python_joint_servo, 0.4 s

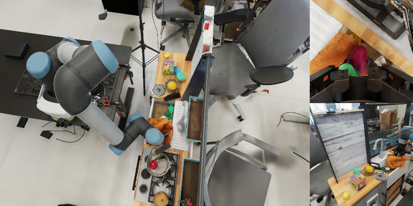R joints -210 -35 98 -155 -80 20, 635 -169 115, 11 13 -98, -76 -63 -17, 26. Camera 638 -343 1190, -7 36 -93, 98 20 0
arm.servo_j([-3.673, -0.605, 1.711, -2.713, -1.399, 0.346])
arm.gripper.move(0.026)

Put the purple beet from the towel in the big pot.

arm.servo_j([-3.716, -0.812, 1.749, -2.598, -1.354, 0.104])
arm.gripper.move(0.000)
